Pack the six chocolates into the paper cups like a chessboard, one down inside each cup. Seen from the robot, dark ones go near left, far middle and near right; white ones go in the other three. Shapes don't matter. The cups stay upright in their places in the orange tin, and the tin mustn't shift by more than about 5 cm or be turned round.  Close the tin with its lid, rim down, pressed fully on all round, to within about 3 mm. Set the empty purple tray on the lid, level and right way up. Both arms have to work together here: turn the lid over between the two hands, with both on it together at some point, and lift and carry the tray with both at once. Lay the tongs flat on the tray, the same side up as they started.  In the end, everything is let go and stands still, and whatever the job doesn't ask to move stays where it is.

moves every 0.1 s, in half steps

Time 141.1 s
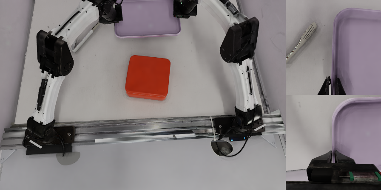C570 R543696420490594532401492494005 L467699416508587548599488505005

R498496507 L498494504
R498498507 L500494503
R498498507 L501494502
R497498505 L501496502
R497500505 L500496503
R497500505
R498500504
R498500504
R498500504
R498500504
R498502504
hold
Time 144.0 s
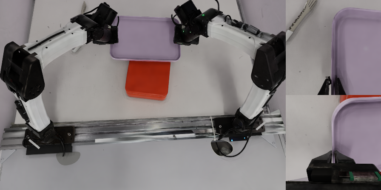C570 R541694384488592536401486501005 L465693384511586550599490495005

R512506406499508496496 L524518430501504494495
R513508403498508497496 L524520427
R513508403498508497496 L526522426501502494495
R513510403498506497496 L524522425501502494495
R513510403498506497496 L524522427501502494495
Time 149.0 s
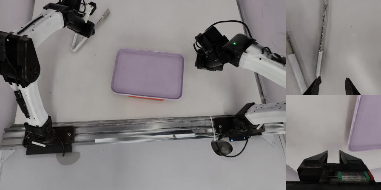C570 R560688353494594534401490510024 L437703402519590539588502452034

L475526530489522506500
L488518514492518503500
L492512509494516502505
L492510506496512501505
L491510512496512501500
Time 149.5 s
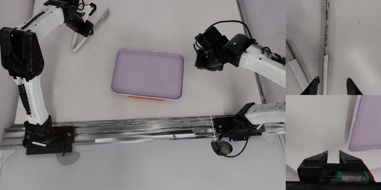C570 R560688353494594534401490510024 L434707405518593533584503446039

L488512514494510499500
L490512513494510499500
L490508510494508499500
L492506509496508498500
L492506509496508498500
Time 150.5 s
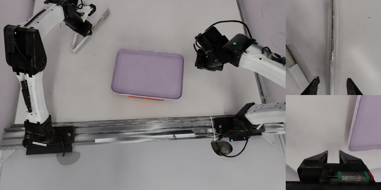C570 R560688353494594534401490510024 L431712408518594529582502443039

L500494503
L501494504
L501494504
hold
L499504498
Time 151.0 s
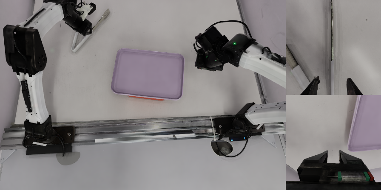C570 R560688353494594534401490510024 L432710409519594529581501442039

L499504498
hold
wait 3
L501512502
L502526503
L503540508
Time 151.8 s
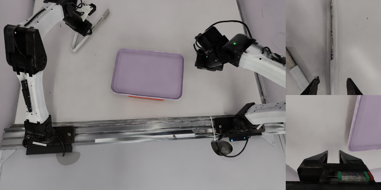C570 R560688353494594534401490510024 L432712409519594528581501441039

L505554509500498500500
L506556508500496500495
L507554505500496500495
L506538501
L504524499
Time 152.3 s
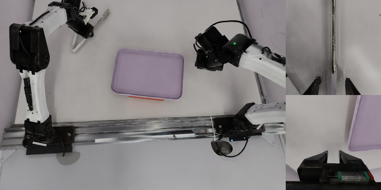C570 R560688353494594534401490510024 L432719410519594528581501442035

L504514499
L505512496
L503512495500498500491
L503512495500498500491
L503506498500498500495
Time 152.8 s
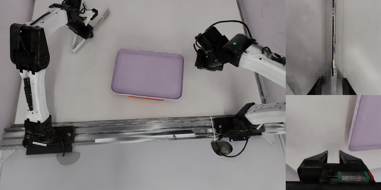C570 R560688353494594534401490510024 L432721410519594528582500442026

hold
L501496502
hold
L500498500501500502492
L499498498498502501492
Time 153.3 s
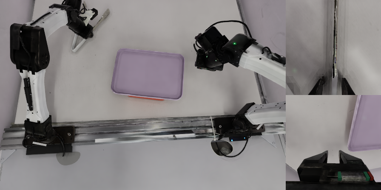C570 R560688353494594534401490510024 L432721410519594529582500443021

L500498497498502501494
hold
hold
hold
L502498499500500500482
L500498500500500500482
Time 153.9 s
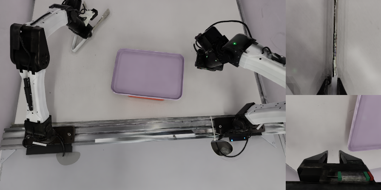C570 R560688353494594534401490510024 L432721410519594529582500443006

L501496502500500500493
L503496500500500500495
L503496500500500500496
L501496502500500500496
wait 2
L501476502
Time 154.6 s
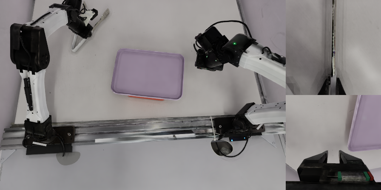C570 R560688353494594534401490510024 L432721410519594528582501443005

L501454502
L501428502
L502408506
L502420506506500498496
L501438504506500498496
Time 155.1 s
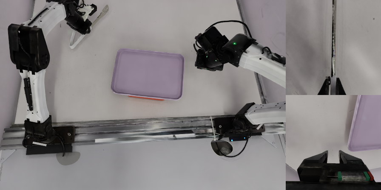C570 R560688353494594534401490510024 L432714410518595526582500443005

L500456500506500498496
L501460502509500498496
L502458509510500497496
L501458512512500499496
L503462510510500497496
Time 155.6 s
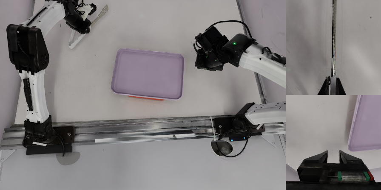C570 R560688353494594534401490510024 L431711409518595526582500443005

L502472509509500498496
L501486507
L501500504
L501508504
L501508504
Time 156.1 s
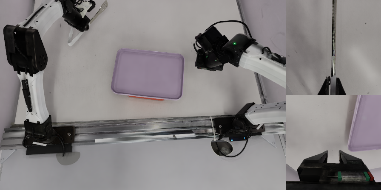C570 R560688353494594534401490510024 L432707410519594529582501443005

L500508503
L501508502
L500508500
L500510500
L499510498
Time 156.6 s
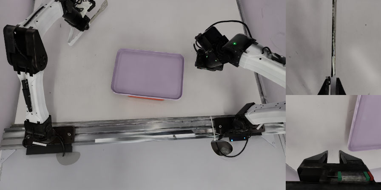C570 R560688353494594534401490510024 L432707410519594530582501443005

L500510497
L500510497
L512482493503508500496
L524456486509514498496
L542452467509522498496
L556448448507530499496
L564446436506536498496
L566450435506540498496
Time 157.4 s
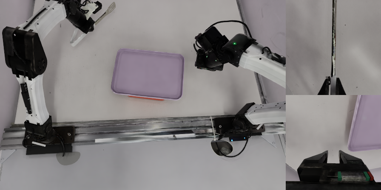C570 R560688353494594534401490510024 L440702404523593529574503433005

L562460430504540499496
L560468427500540500496
L559470426500540500496
L560470424500540500496
L558472418498540501496
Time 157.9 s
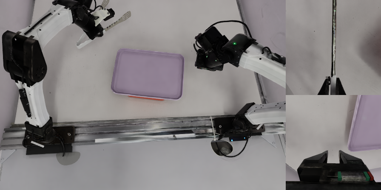C570 R560688353494594534401490510024 L453698393529593524556504417005

L557472417498540501496
L557472417497540500496
L555476415497540500496
L555478415496540501496
L554480414496540501496
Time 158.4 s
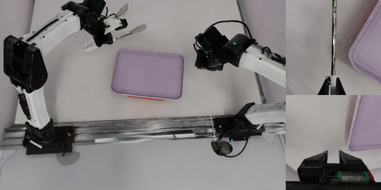C570 R560688353494594534401490510024 L466695381534593518535505407005

L554480414496540501496
L551482413496540501496
L551482413496540501496
L551484413496540501496
L551486413496538501496
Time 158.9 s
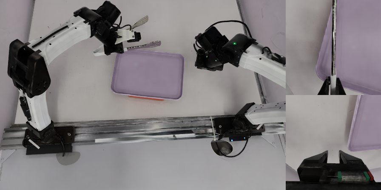C570 R560688353494594534401490510024 L479693368536593509512505401005

L550486415496538501496
L551484416497538500496
L551484419497538500496
L553482422497538500496
L554482424497538500496
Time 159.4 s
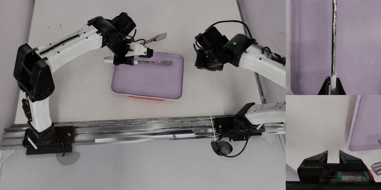C570 R560688353494594534401490510024 L490693354536593500489505401005

L557484427497538500496
L555496428496538501496
L543532435494534505496
L531566445489528509496
L513582462487518510496
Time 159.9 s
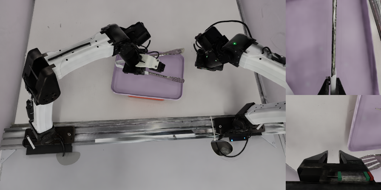C570 R560688353494594534401490510024 L501694343536593494469506405005

L501590476489512509496
L495570484491506507496
L496544488494506505496
L501524492496504501496
L500516490496504501496
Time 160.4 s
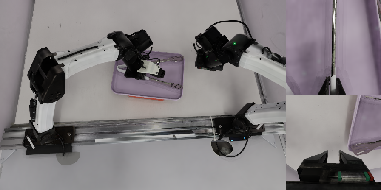C570 R560688353494594534401490510024 L501701342534594491467503406005

L497518490494504502496
L494518487492504503496
L494518487494504505496
L494516489494502505496
L494512492495502504526
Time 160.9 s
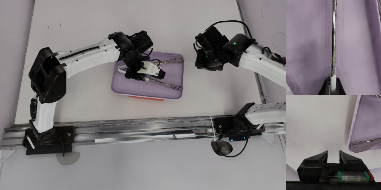C570 R560688353494594534401490510024 L501703341533594490465502406007

L495506494497500502526
L496502495498500501521
L495500497
L496500498
hold
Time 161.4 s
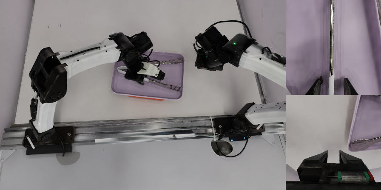C570 R560688353494594534401490510024 L501704340533594488465501406030

L492480503
L488462504
L480440503
L474418505
L466408499505498493511
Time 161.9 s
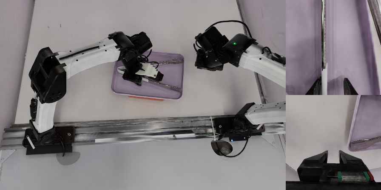C570 R560688353494594534401490510024 L498702338529595485464496407032

L455402492507498492511
L447412488507498492517
L444434483503498495510
L448458485502498499506
L464474493
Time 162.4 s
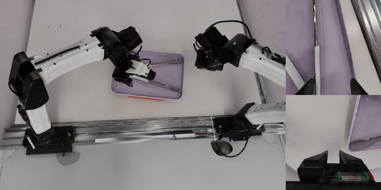C570 R560688353494594534401490510024 L490690334531594487464499407050

L472476497502498499510
L473474498503496498510
L473472498502496496506
L474470500503496495500
L476470501503496495500
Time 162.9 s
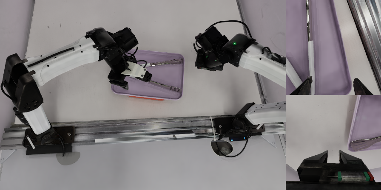C570 R560688353494594534401490510024 L487689332531594487464499407060

L476472501
L476474501
L480476503
L484480505
L489482506
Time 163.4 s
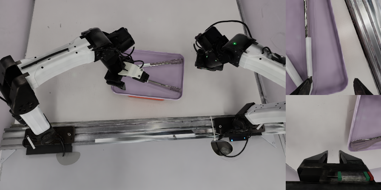C570 R560688353494594534401490510024 L485687331531594487464499407060

L491484507
L492482509
L492484509
L493484508
L497488505
L498494501
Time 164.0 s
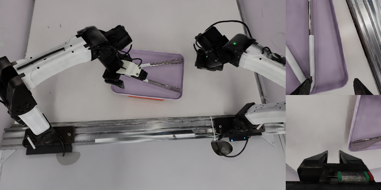C570 R560688353494594534401490510024 L484685332533594488465500406060

hold
hold
hold
hold
hold
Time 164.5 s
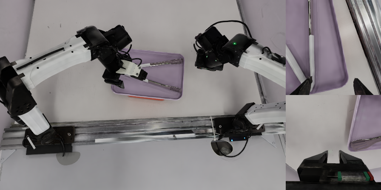C570 R560688353494594534401490510024 L483685332533594488465501406060

hold
hold
hold
hold
hold
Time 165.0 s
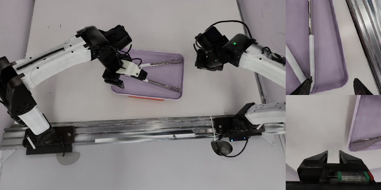C570 R560688353494594534401490510024 L483685332533594488465501406060

hold
hold
hold
hold
hold
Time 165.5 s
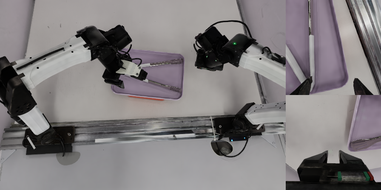C570 R560688353494594534401490510024 L483685332533594488465501406060

done
